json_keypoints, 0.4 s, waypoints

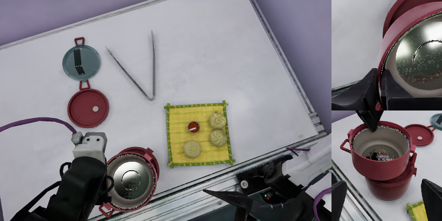R 30 -36 278, 66 75 0, 75 -66 1, 81. L 171 166 189, 41 -14 -90, -35 -94 -2, 8. Camera 156 -4 755, 22 -8 -97, -34 -94 0
{"right": {"points": [-49.6, -126.5, 277.6, -8.5, -2.9, 277.5, 67.6, -69.8, 278.1]}, "left": {"points": [121.0, 182.8, 296.9, 165.6, 153.2, 188.6, 175.6, 179.8, 189.2]}}

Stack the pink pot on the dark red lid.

{"right": {"points": [-49.8, -126.3, 277.2, -8.9, -2.6, 276.9, 67.4, -69.3, 278.0]}, "left": {"points": [125.1, 175.9, 302.6, 177.2, 145.9, 198.3, 183.7, 164.8, 198.0]}}
